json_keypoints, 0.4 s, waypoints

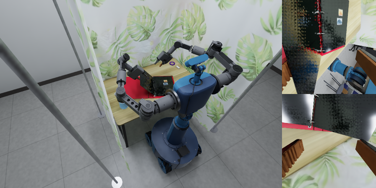R 541 -35 196, 18 57 -80, 10 80 59, 68. L 440 189 190, -23 -65 -72, -29 -66 69, 68. Camera -444 649 1166, 57 -28 -78, -44 -90 0
{"right": {"points": [519.6, -103.4, 292.0, 537.0, -69.8, 169.9, 545.5, 0.5, 222.2]}, "left": {"points": [466.8, 267.3, 277.0, 426.9, 159.7, 220.8, 452.6, 217.8, 160.1]}}

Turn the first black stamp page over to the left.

{"right": {"points": [518.5, -118.4, 277.0, 534.4, -89.6, 153.5, 537.7, -16.4, 202.4]}, "left": {"points": [471.6, 282.3, 260.5, 432.4, 173.9, 205.4, 457.4, 231.7, 144.0]}}
